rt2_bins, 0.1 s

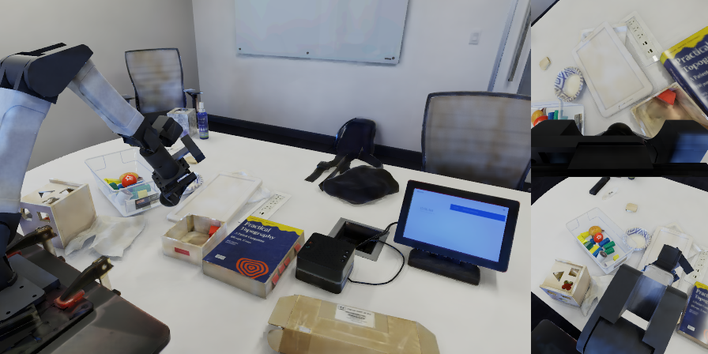R 455 39 128, 54 4 -84, -39 -87 -30, 46. Camera -145 -630 615, 77 45 -44, 50 -86 0

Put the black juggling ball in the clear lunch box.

0 129 136 128 127 129 130 134
